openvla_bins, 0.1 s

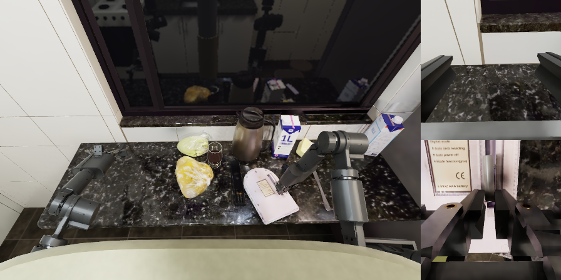R 288 200 802, -5 57 82, 93 -27 24, 9. L -401 25 830, -3 -41 91, 100 -3 2, 78. Base. Camera 795, 0 -67 -75

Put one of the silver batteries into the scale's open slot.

128 129 128 128 128 128 16 128 128 128 128 128 128 255 128 128 128
